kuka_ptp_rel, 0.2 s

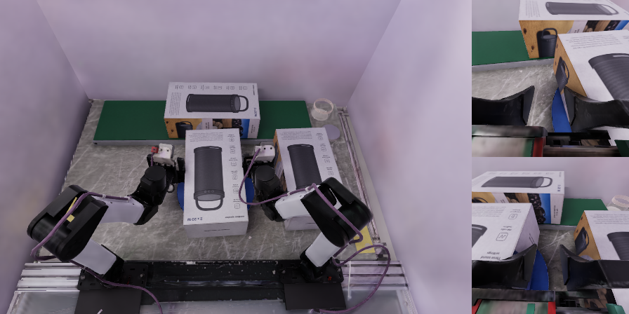R joints 36 92 25 58 31 5, 368 -141 118, 99 8 -12, 8 -100 -2, 54. L joints -33 88 24 50 -21 -9, 356 136 101, 95 -20 -22, -19 -98 7, 68. Camera -184 -18 956, 55 -6 -83, -4 -100 5

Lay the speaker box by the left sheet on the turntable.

R: PTP_REL {A1 -3.07, A2 -0.69, A3 -2.11, A4 -0.59, A5 0.74, A6 -1.29}
R: GRIP(58.0)
L: PTP_REL {A1 3.08, A2 -0.56, A3 -1.68, A4 -0.93, A5 -2.77, A6 1.47}
L: GRIP(71.8)
